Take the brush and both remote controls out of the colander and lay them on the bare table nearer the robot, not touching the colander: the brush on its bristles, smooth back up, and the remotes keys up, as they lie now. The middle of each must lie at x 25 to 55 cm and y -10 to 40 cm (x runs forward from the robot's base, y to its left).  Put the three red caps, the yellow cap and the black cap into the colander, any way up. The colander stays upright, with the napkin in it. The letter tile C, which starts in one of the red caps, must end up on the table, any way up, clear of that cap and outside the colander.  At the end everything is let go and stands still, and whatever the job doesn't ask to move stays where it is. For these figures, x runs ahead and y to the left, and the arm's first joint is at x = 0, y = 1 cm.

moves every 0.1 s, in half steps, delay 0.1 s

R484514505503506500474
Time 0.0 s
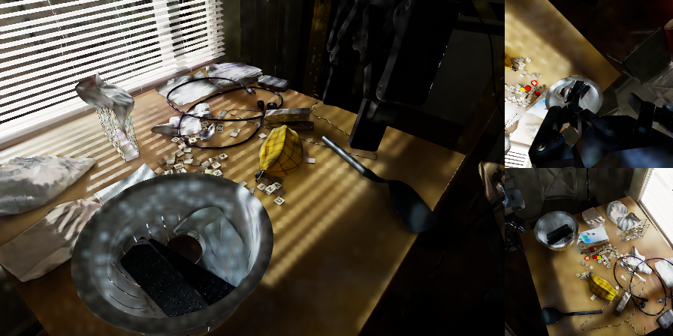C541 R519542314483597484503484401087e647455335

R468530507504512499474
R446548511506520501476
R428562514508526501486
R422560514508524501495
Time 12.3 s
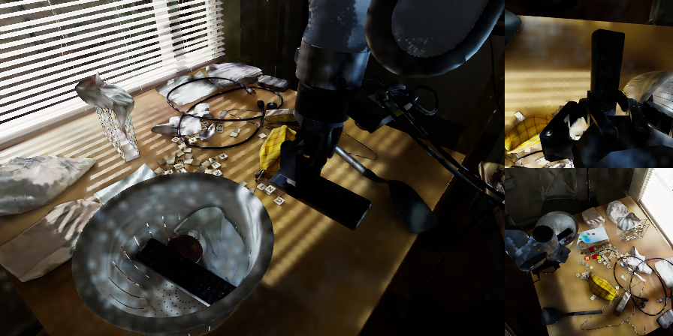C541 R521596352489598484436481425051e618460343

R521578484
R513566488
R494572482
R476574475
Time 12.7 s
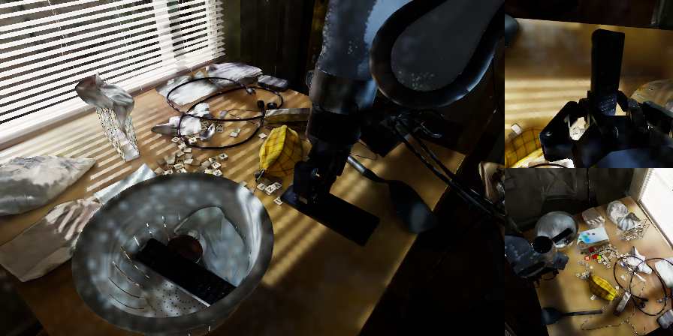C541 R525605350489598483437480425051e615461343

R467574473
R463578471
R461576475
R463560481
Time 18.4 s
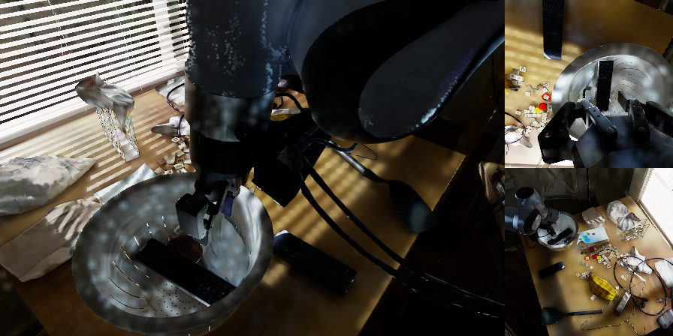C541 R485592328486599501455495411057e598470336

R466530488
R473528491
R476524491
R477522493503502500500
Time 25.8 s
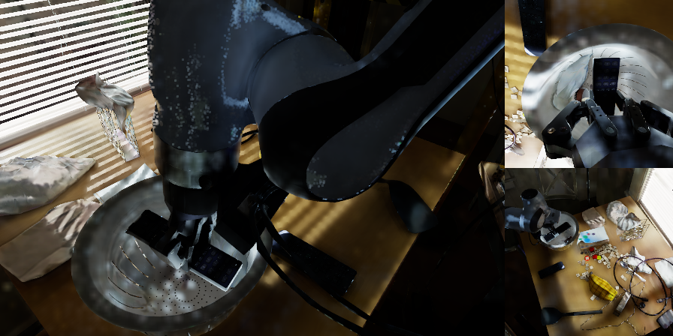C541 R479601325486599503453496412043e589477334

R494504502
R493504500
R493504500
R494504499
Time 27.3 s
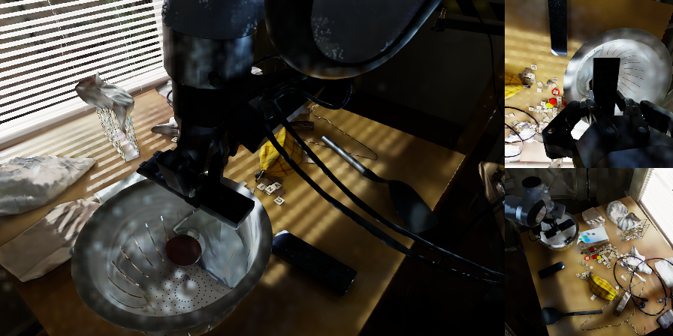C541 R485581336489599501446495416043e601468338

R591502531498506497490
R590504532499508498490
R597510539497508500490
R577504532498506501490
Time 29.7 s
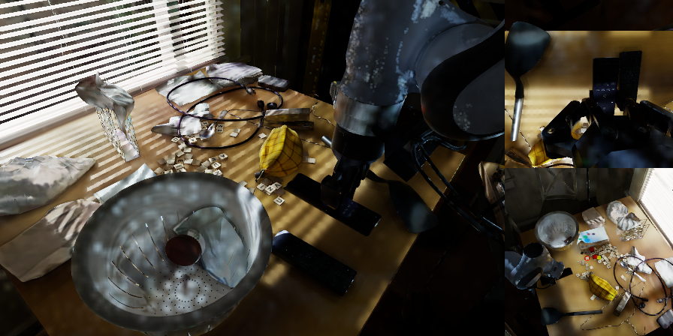C541 R539612356497600498434496425043e616460343

R496554498
R494546499
R491538502
R490532503
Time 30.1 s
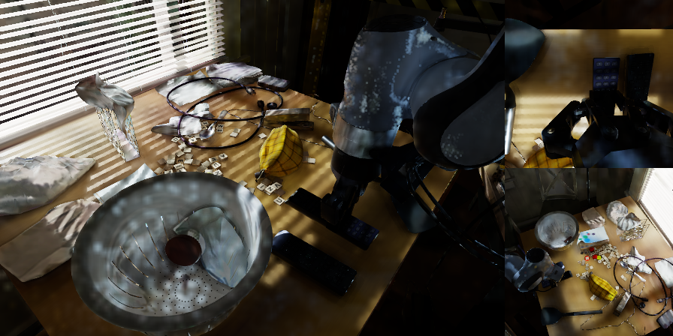C541 R540621356497600498434496425043e608464344

R490530503
R490526503
R490524503
R488524504
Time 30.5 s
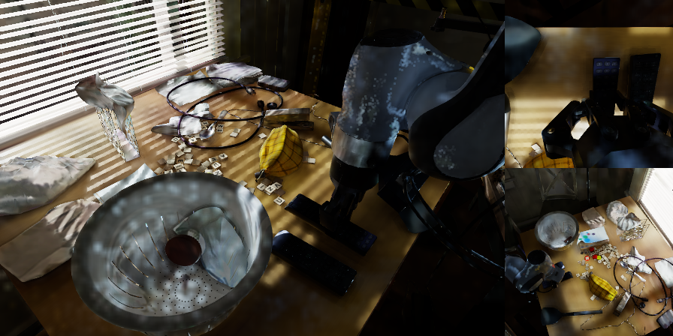C541 R540624356497600498434496425043e604466344

R488520504
R490520503
R490518503
R490512503
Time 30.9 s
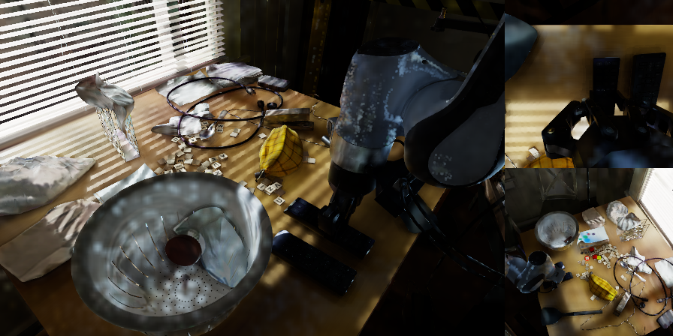C541 R540627356497600498434496425043e602468345

R491508504
R491504504
R492502503
R492502503500500503514
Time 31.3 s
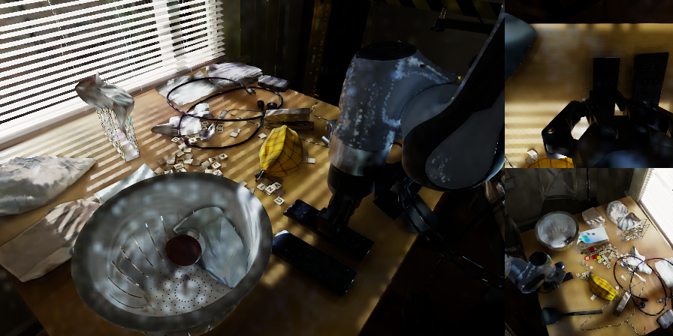C541 R540628356497600498434497425043e601468345

R491502502500500503513
R494502502500500503513
R497502502500500500508
hold
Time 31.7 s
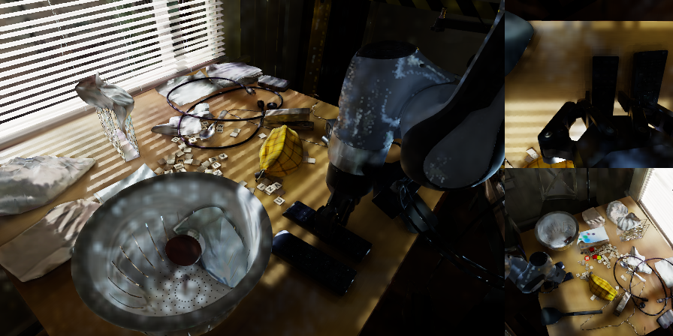C541 R539628356496600498434496425057e601468345

hold
hold
hold
hold
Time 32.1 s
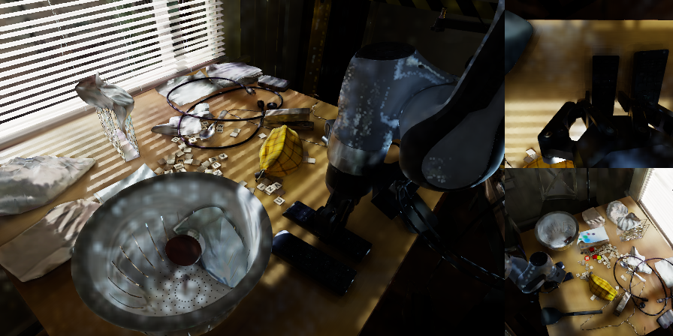C541 R539628356496600498434496425057e601468345

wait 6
R502474499
R502448499
R496418498502496499516
R492392496502492499516
R482384489506476495514
R475386484508464491505
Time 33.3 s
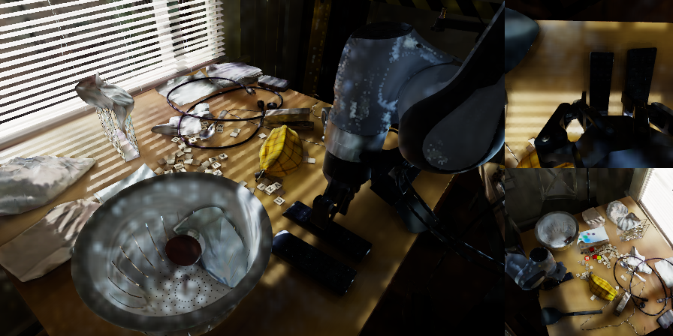C541 R536618356498600498438497422073e607464344

R467392483512454489500
R461400482513450488500
R457408483515448486500
R454412485514448485500
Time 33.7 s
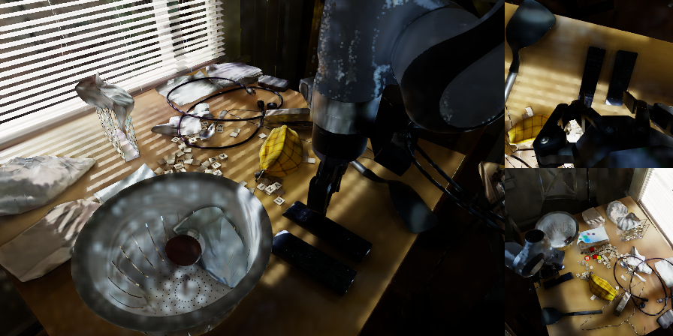C541 R531605354503600502455503411073e615461342

R451418485514448485500
R446422485514446485500
R444430485515446486500
R441440485516446485500
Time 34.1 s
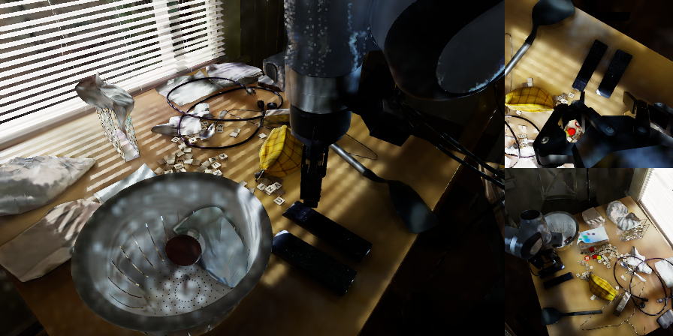C541 R523593351508599509481510402073e616460340

R435454484516446485500
R428468484515446484500
R421482485515446484500
R416492486515446484500
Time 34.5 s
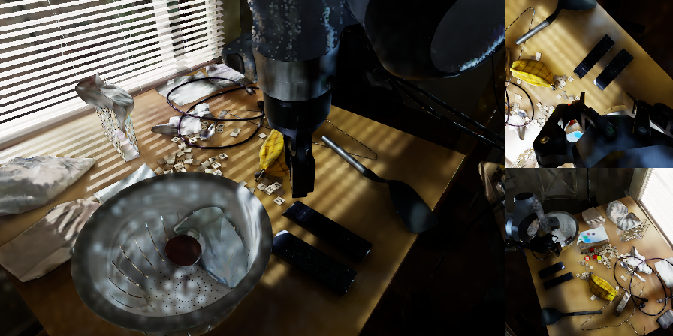C541 R515585348511598518509517402073e612462338

R412502486515446484500
R411508485516446485500
R405516484516446485500
R402524484516446485500
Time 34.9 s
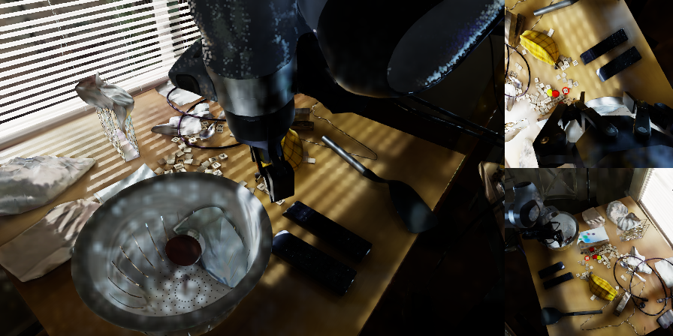C541 R504584345512596526537521409073e603466337

R403530481516446485500
R403534481516446485500
R407536480516446485500
R413536481516448485500
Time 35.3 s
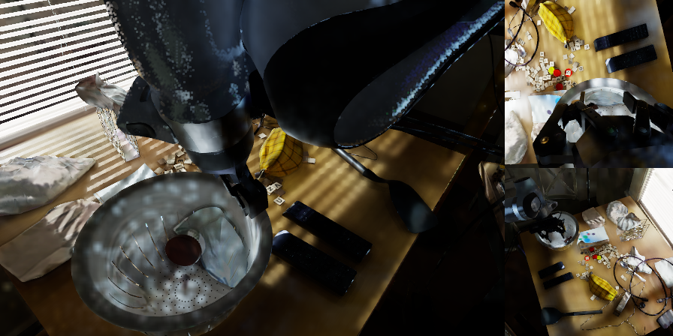C541 R492588342510593535562522424073e593474334

R416540478516448485500
R417542477518448487500
R438530484514462492500
R445532484512468493500
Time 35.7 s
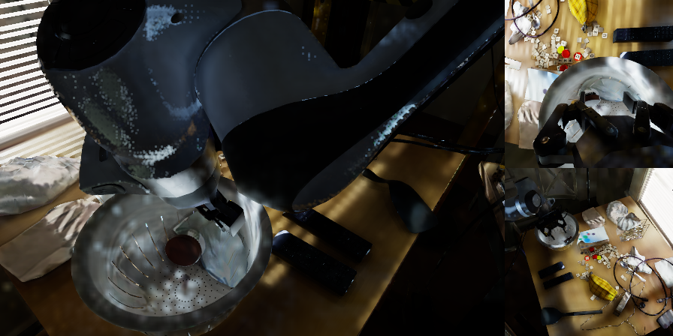C541 R482595339506590543580521444073e585482331

R452528483511472494500
R455526484511474494500
R461522485509478496500
R466520485508480497500
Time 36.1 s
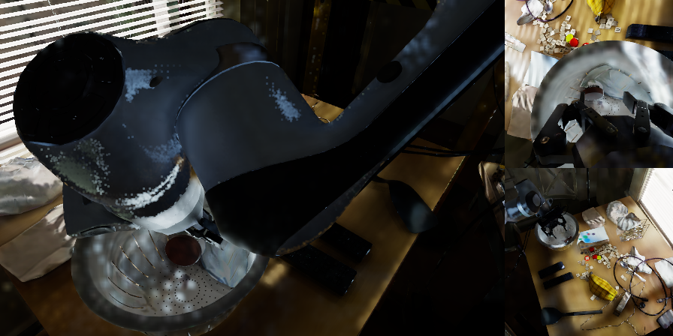C541 R477600336503588547588519457073e580488329

R472518489508482497500
R476514491507484500500
R477512490507486500500
R479510489506488501500
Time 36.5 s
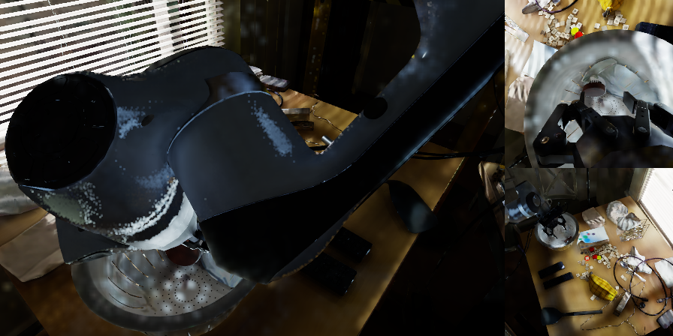C541 R475604335502587549592517465073e578492328

R479512489506488501500
R479512489506488501500
R481508492504490502500
R482504493502494503500
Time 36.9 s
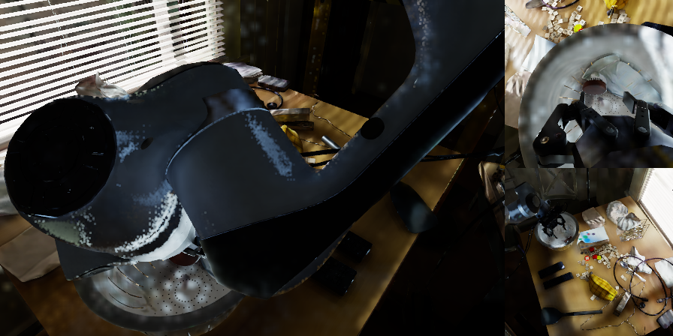C541 R474605334501587550594516469073e577493327

R484500495502496503500
R484498495504496505500
R484498495504496505500
R485498496504496505500
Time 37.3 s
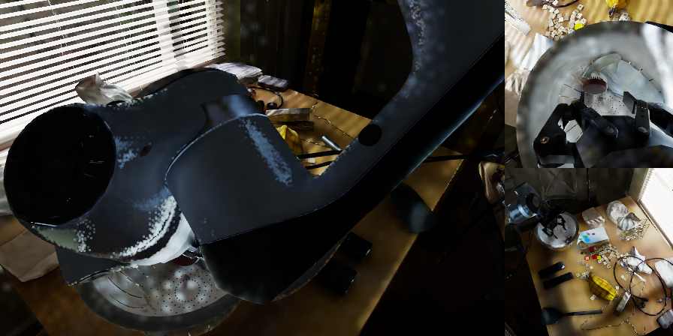C541 R474606334501586550594516470073e576494327

R486498495
R490500497
R493502498
hold
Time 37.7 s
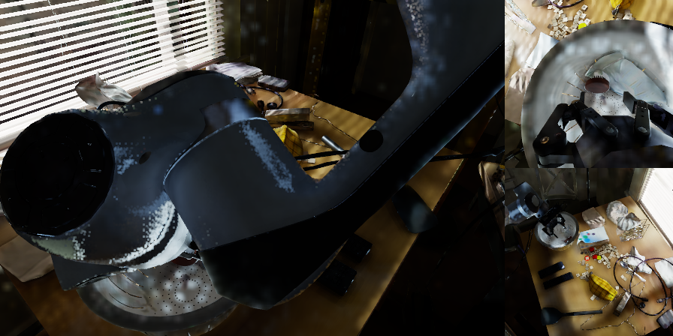C541 R472605333499586551595517473073e576494327

hold
hold
hold
hold
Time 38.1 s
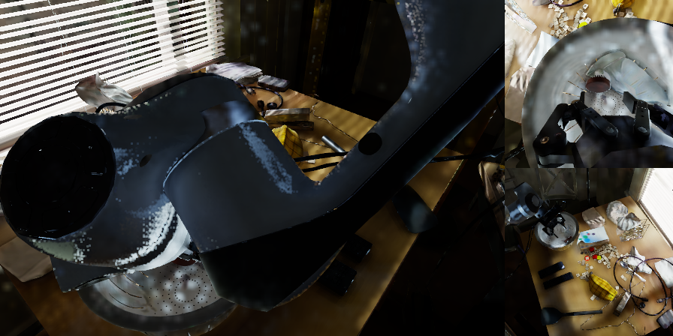C541 R472606333499586551594518473073e576495326

R500516510500504500500
R497532520
R495550529500506500500
R491562537500508500500
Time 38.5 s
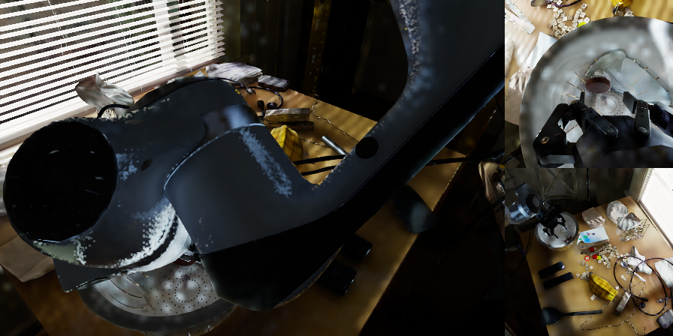C541 R472608334499586552594518471073e575496327

R491564537500506500500
R489560536
R491550532
R493542528
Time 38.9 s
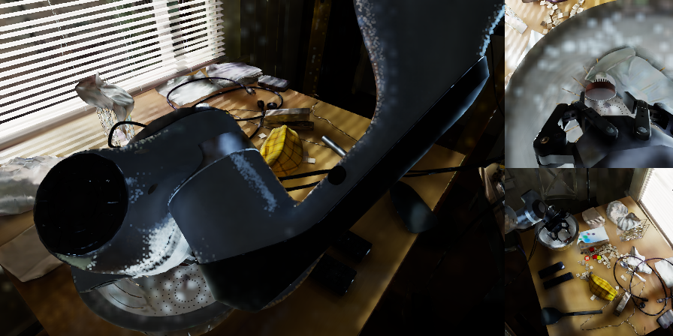C541 R471617339501585552593518469073e573501327

R494528522
R495520516
R496510511
R496504508
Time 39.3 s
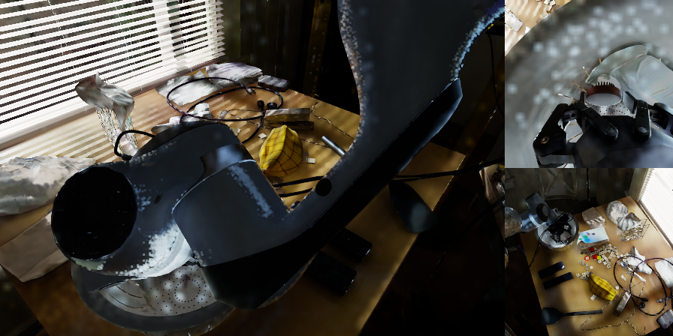C541 R471622342501585552593518469073e571504328

R498502507
R498502507
R499502506
R501502504
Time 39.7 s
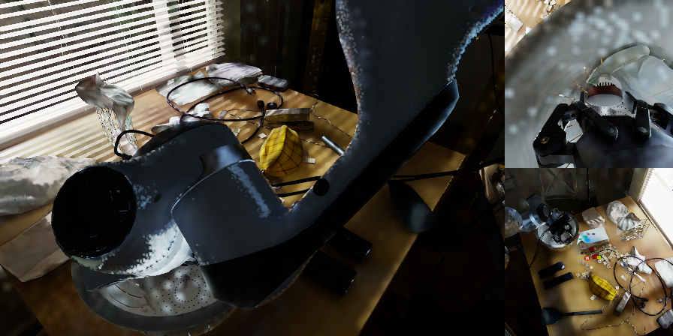C541 R470622342501585552593518469073e571504328

R501502502497500500460
R502500499497500500460
R502500499499500498460
R503500498499500498460
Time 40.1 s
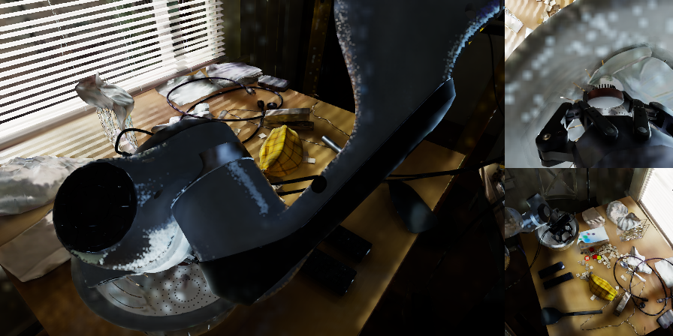C541 R470622343500586552593519468063e571504329

R503500498499500498460
R503500498499500498460
R503500498
R503500498
R503500498
R503500498
R503500498
hold
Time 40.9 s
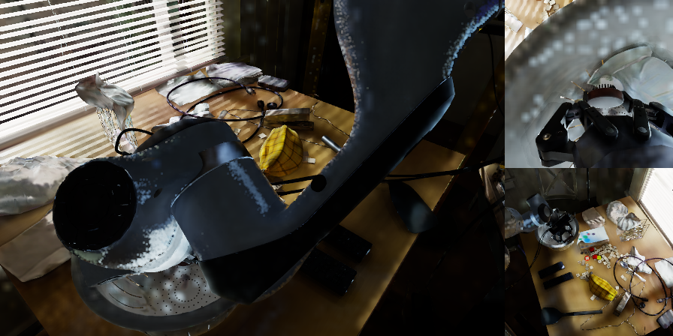C541 R470622343500586551593519468063e571504329

R504488495
R504474492
R505458486
R507442482
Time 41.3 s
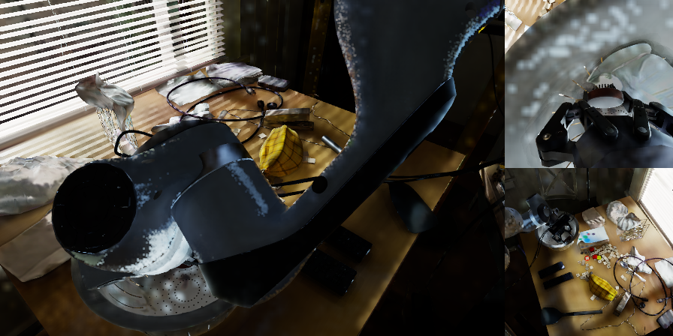C541 R470622342500586551593518468063e571504329

R507424480
R509412478
R511412479
R513416480
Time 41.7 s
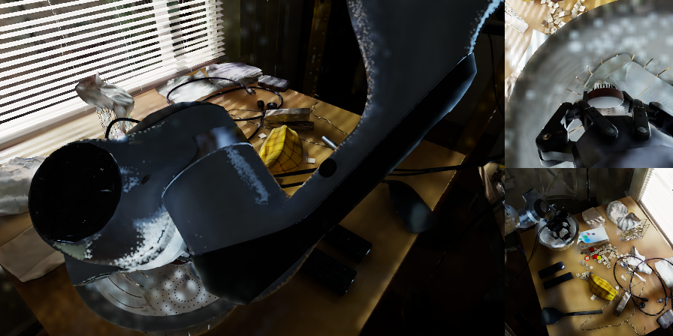C541 R469614339500586551593519468063e573501329

R515440486
R515462494
R516478498
R517488500
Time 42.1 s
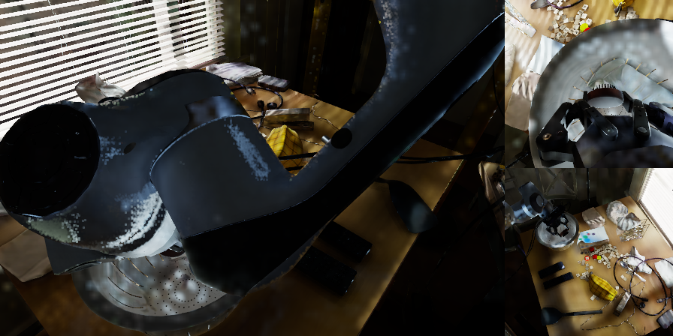C541 R469607337500586551593519468063e574497328

R514488499
R511488502
R507490502
R504492502
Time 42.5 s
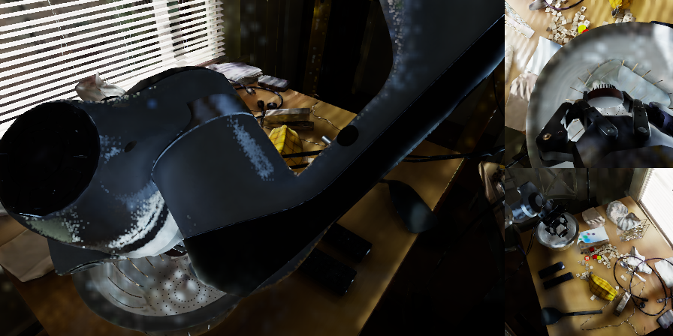C541 R471606336501586551593518468063e575496328

hold
hold
hold
R497504500
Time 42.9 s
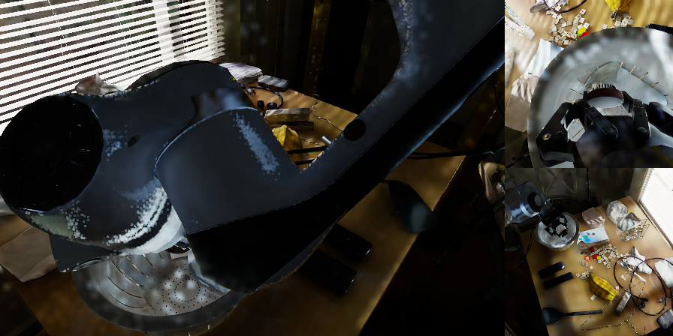C541 R471605337501586551593518468063e576494327

R497504500
R496504498
R496504498
R496504498
R496502498
R496504498
R500480497
R503458498
R524422492
R548392487
R574394482493498500490
R595408476486496501490
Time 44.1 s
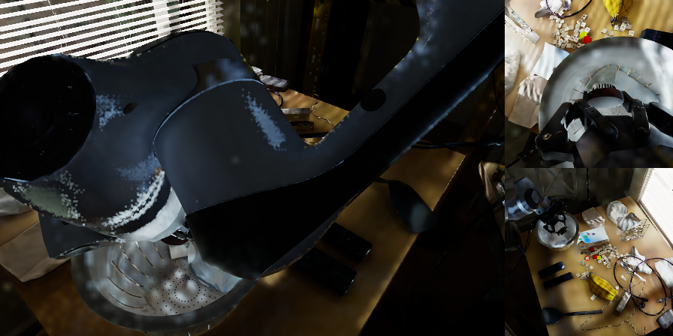C541 R472596335500586551593519468063e579490327

R600430479483496500490
R606454480475494504490
R608472481471492505490
R611480481466490505490
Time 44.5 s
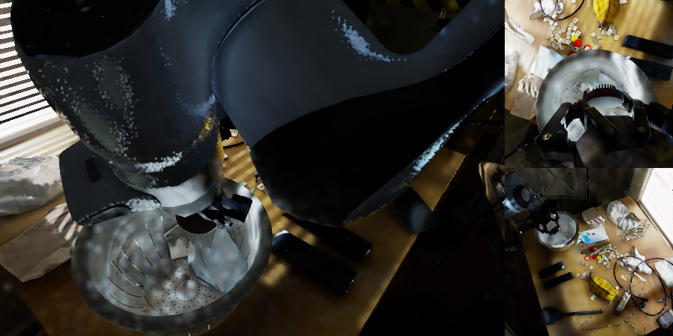C541 R484586331499590544593516468063e590477329

R614486481468490507490
R616488480468490507490
R617490476470490507490
R590490482479492506490
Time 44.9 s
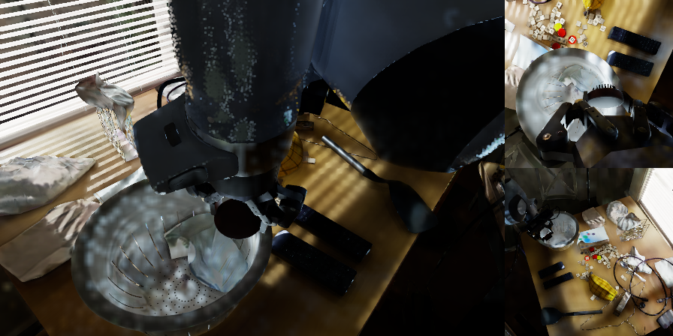C541 R500586327496596526594512469063e604466334

R588492484480492507490
R587494479479492509490
R596496475476490508490
R576494485482492506490
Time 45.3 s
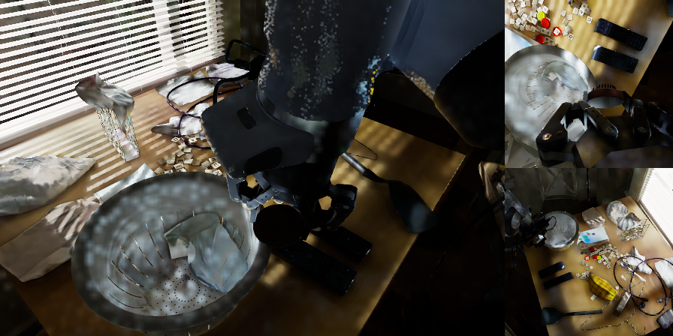C541 R510586324494598517595511470063e614461335

R579492485480492507490
R581494481476492508490
R590500477473490511490
R595508476468488511490
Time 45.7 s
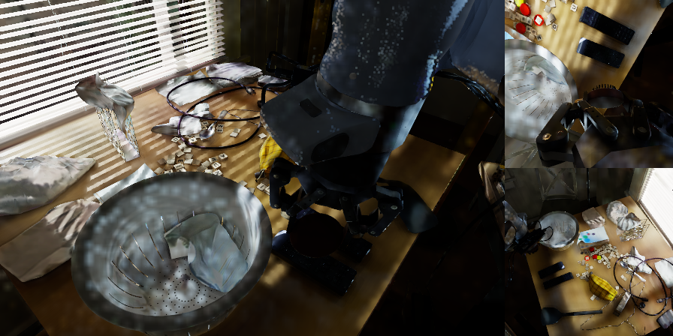C541 R521587321492600504596508472063e624457335

R596516475464486512490
R574512482471488512490
R551532481471488512490
R531550479470488513490
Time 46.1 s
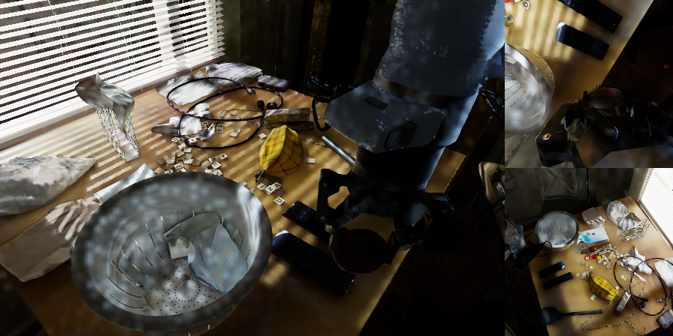C541 R534590317490598485597506475063e633456335

R517552480473490511490
R489566486477490510490
R462574489480490507490
R442584489480490507490
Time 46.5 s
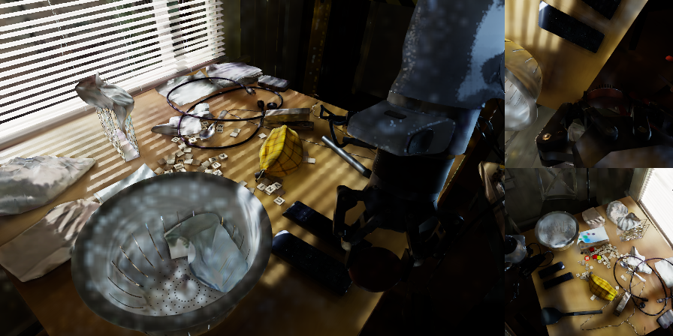C541 R539597314486594469597507477063e630456335

R441568492486492505490
R430574490488492504490
R424576490485492504490
R426572488484492505490
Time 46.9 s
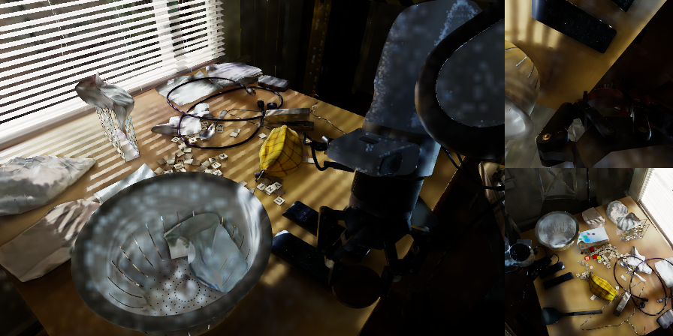C541 R534607313485591461597507479063e617460334

R430574490481492504490
R437572490480492503490
R446558488484492502490
R455550487488494501490
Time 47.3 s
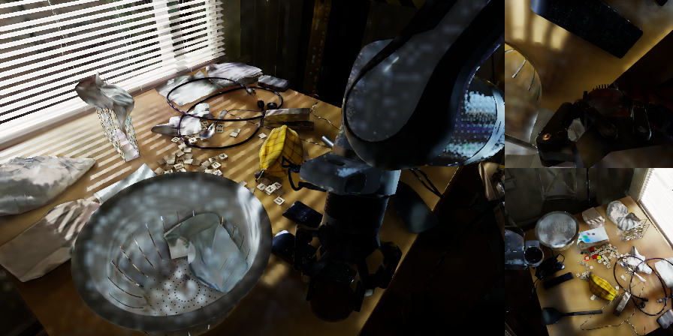C541 R527616313485588454598507481063e604466335

R464544485492496503490
R471534482494496502490
R475530484494496502490
R478526487
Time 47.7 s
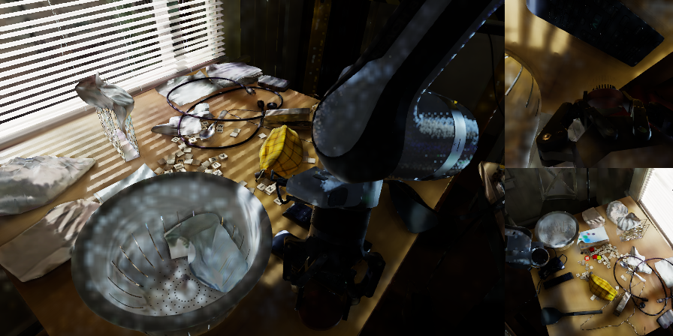C541 R525622313485587452598507482063e597470335

R479524489
R480524490
R480522490
R480520490
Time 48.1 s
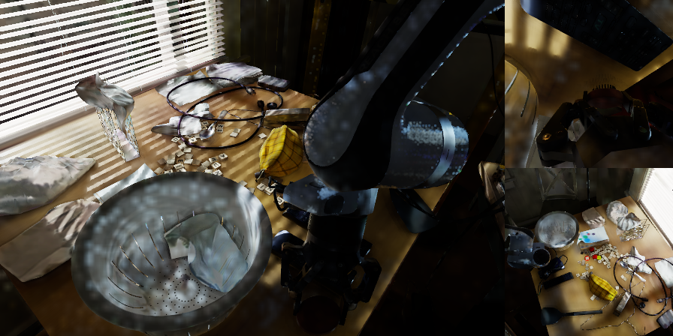C541 R524625313486586452598506482063e595472335

R482520489
R483516490
R483512490
R481508492
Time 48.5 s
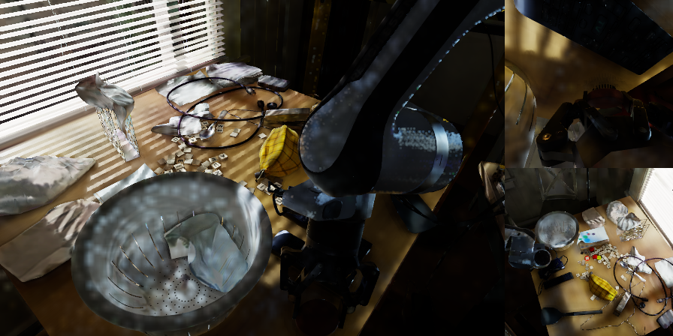C541 R524627312486586451598506483063e593474335

R481504492
R481504492498500504514
R485504494500500503514
R490506497498500501514
